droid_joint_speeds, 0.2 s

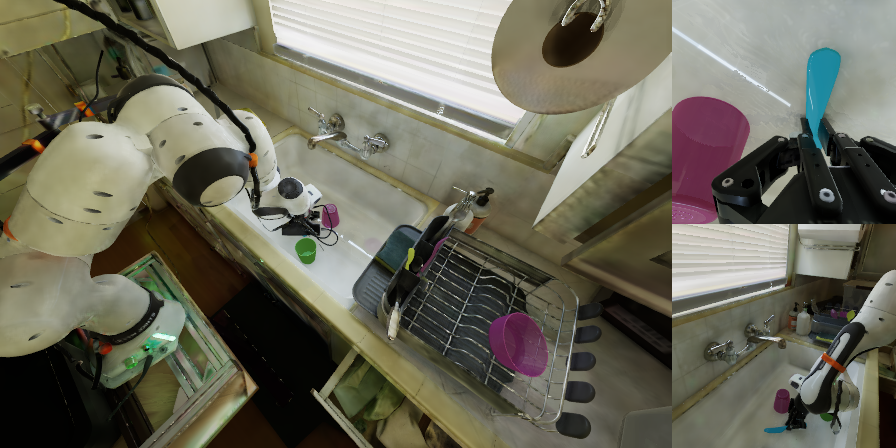R joints -23 50 27 -124 31 188 -81, 571 38 13, 28 23 -93, -66 75 -1, 15. Camera 198 -474 837, 44 40 -81, 67 -74 0

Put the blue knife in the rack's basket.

[-0.04, -0.52, 0.03, -0.28, 0.09, -0.23, 0.08, 1.00]
